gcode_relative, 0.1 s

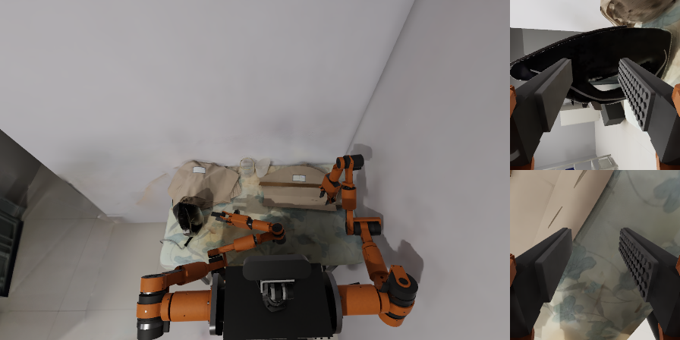R 505 -313 174, 0 0 -100, -92 -40 0, 41. L 420 246 204, 34 90 -27, -4 -28 -96, 41. Camera -93 35 1338, 57 1 -82, -3 -100 -3

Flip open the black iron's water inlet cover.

T1 G91 G1 X0.0 Y0.0 Z0.0 A0.0 B0.0 C0.0 S42.5
T2 G91 G1 X-18.3 Y7.6 Z5.9 A3.8 B-0.2 C-0.3 S42.5
